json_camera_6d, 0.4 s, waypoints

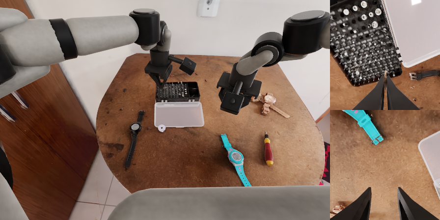R 198 -10 493, 2 69 73, -88 -34 35, 33. L -13 -85 564, 2 68 73, -30 70 -65, 3. Base. Camera 443, -2 -68 -73
{"right": {"position": [0.198, -0.010, 0.493], "rotation": [-0.481, 0.643, -0.596, -0.876, -0.336, 0.346], "gripper": 0.033}, "left": {"position": [-0.013, -0.085, 0.564], "rotation": [0.953, 0.206, -0.223, -0.303, 0.701, -0.645], "gripper": 0.003}, "base": [0.000, 0.000, 0.000]}

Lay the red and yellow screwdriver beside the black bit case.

{"right": {"position": [0.252, 0.037, 0.452], "rotation": [-0.382, 0.676, -0.631, -0.924, -0.261, 0.280], "gripper": 0.039}, "left": {"position": [0.067, -0.090, 0.561], "rotation": [0.869, 0.353, -0.347, -0.495, 0.636, -0.592], "gripper": 0.000}, "base": [0.000, 0.000, 0.000]}
